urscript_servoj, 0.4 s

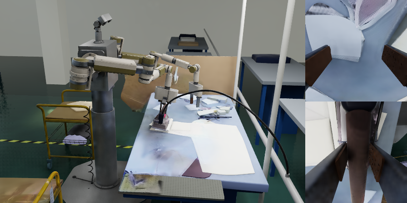R joints -12 110 -56 -93 -89 -9, 396 97 114, -15 1 -99, -99 9 15, 30. L joints 14 57 -57 -85 78 -56, 623 446 48, -1 0 -100, 52 -86 0, 83. Camera 525 -1773 869, -10 93 -34, 99 11 0
servoj([-0.2019, 1.9207, -0.9815, -1.6240, -1.5481, -0.1492]) # right
rq_move(163) # right
servoj([0.2382, 0.9954, -0.9959, -1.4751, 1.3549, -0.9730]) # left
rq_move(3) # left

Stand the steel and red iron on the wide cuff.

servoj([-0.2115, 1.9208, -0.9750, -1.6287, -1.5452, -0.1569]) # right
rq_move(255) # right
rq_move(0) # left
